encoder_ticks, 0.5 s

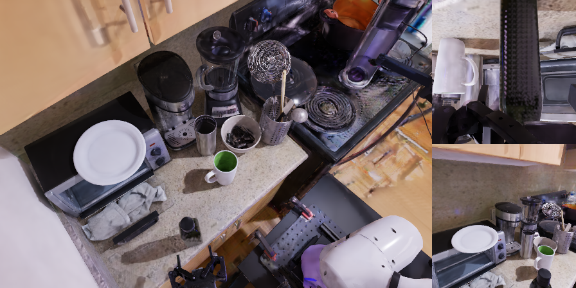R joints -15 -61 93 -154 3 143 96, 312 287 160, 76 -42 -50, 48 88 0, 88. Camera 202 303 1006, 33 -32 -89, -70 -72 0
1873,1356,3108,299,2078,3672,3139,88

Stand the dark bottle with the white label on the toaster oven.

1810,1356,3138,284,2078,3740,3137,88
